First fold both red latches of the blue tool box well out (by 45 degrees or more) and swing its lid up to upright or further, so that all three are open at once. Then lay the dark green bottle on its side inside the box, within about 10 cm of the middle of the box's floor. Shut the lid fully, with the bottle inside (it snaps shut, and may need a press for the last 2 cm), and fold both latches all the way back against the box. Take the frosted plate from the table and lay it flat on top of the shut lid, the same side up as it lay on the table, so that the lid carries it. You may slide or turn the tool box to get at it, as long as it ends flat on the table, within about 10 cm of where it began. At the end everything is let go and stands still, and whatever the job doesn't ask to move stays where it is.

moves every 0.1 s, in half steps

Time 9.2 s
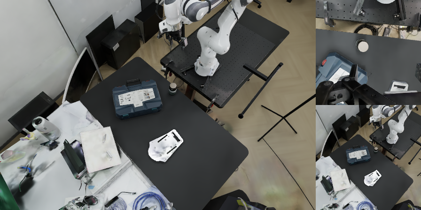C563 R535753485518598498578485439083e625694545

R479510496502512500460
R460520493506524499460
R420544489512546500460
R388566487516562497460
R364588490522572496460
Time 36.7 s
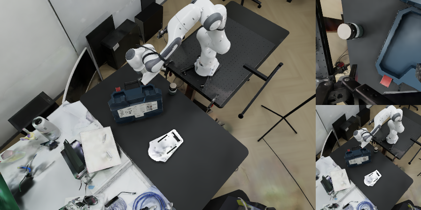C563 R493810459536593510429534438084e567692492

R571638550449462449500
R566642557448462451500
R563642561446462451500
R566632567440466452500
R569620570436468453500
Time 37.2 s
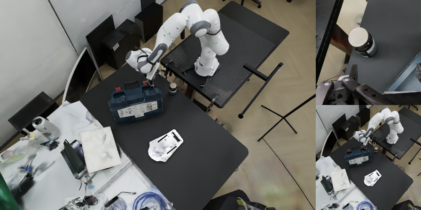C563 R507835472562578491457524413084e553701490

R569600560438474463500
R564582547441480471500
R553558522455486478500
R545538503468492484500
R531516490484494489500
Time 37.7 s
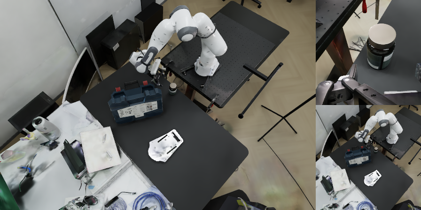C563 R516850481573565477468503405084e540711493

R517502484490498492500
R510492486495498495500
R506490489497500494500
R507490493497500494500
R507490493497500494500
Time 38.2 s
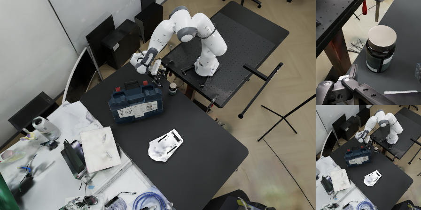C563 R518852480574563477470500405084e539712493

R505492493
R502492498
R498494500
R496496503
R496498503
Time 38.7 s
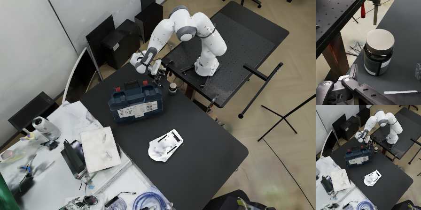C563 R519851479575561475469499405084e539712494

hold
hold
hold
hold
hold
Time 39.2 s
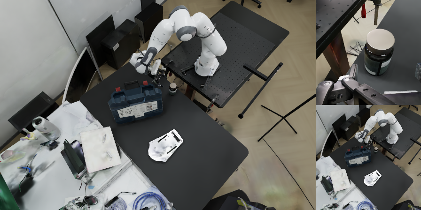C563 R519850479575561476470499405084e539712494

hold
hold
hold
R523518492
R546536483
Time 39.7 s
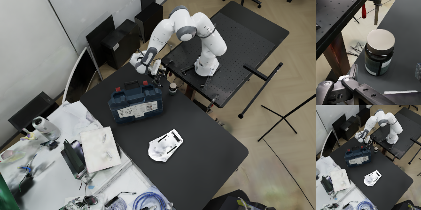C563 R520851479576561476470500405084e539712494

R571558476
R584576472
R580576472
R571570476
R550552484
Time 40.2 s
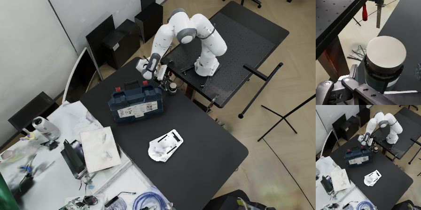C563 R533860475577560477470502405084e538714491

R533536490497502507500
R516524497497502507500
R508516498495502507500
R504514499495502507500
R504514499495502507500
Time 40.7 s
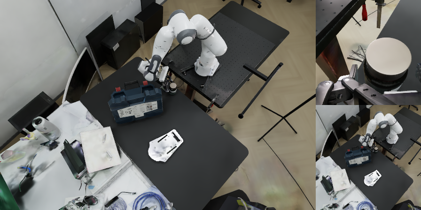C563 R535863474577560477470503405084e538715490

R504514499495500507460
R506512501495500507460
R506510501497500505460
R504506501498500502460
R500504502500500502460
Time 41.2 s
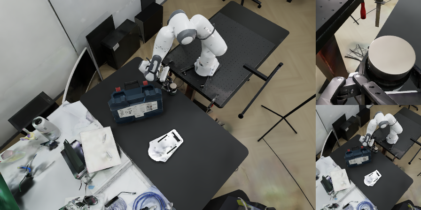C563 R536864474576561476469500405063e538715490

R500504502500500502460
R500504502500500502460
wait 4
R500484502
R500464502
R484432493491490508490
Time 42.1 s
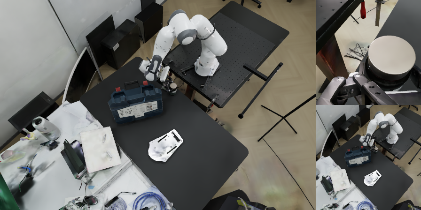C563 R536864474575561476469500405062e538715489

R471400485480482514490
R446390474462468526490
R431386469450456534490
R422400466442446540490
R418416465441442544490
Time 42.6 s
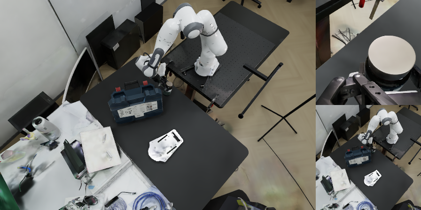C563 R525852468567569474490474404062e546705492

R406438465442440548490
R396454465442438550490
R386468467445440553490
R377476467445440553490
R373488463445442555490
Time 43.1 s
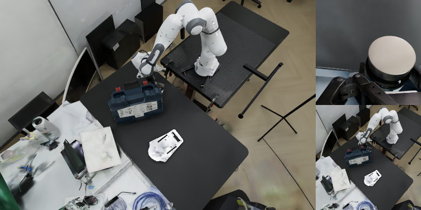C563 R505846461550581470544446428062e549702495

R368500458445444555490
R367516456445444555490
R369530454447442555490
R372538451448440557490
R374540447448440557490
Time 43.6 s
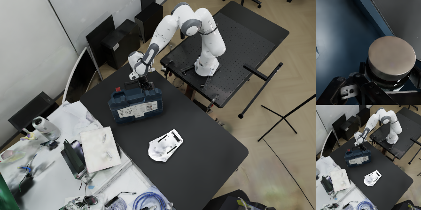C563 R485850455532586460581453465062e544706497

R375538443448440559490
R375532441451440560490
R381536441454444560490
R385538445458448559490
R410546454466464543490
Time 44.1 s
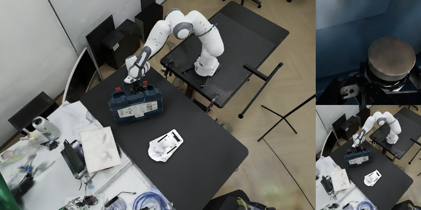C563 R468859446518583447598485510062e533718501

R430552465473476530490
R450544475481488518490
R459532479485494509490
R464514481489498504490
R466500482489500504490
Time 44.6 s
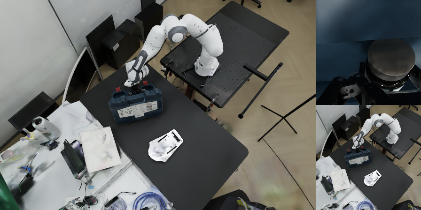C563 R463871444514581443598498521062e526728502

R466492484491500504490
R471490485490502502490
R473490487490502502490
R473488487492502502490
R475488486492502502490
R475488488492502502490
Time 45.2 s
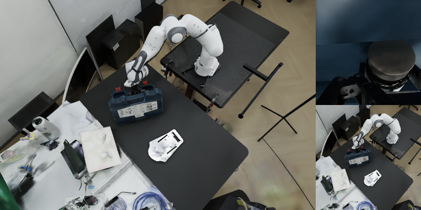C563 R462872444514581443598498522062e526729502

R475488488492502502490
R478488490492502500490
R482490493494500499490
R491492498
R502494498
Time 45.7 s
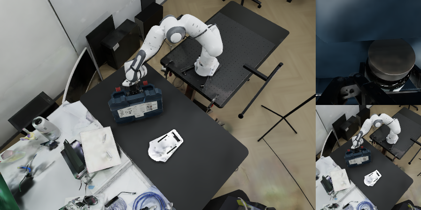C563 R458871442512579440598500520062e525731504

R507496497
R508498498
R508498500
R504500501
hold
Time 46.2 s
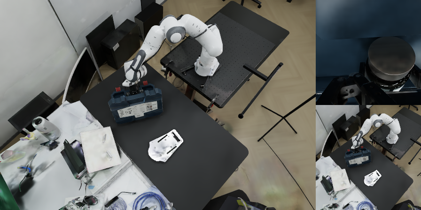C563 R459870442513578439598500521062e525731504

hold
hold
R500500502502500500522
R500498502502502500522
R500498502500502500522
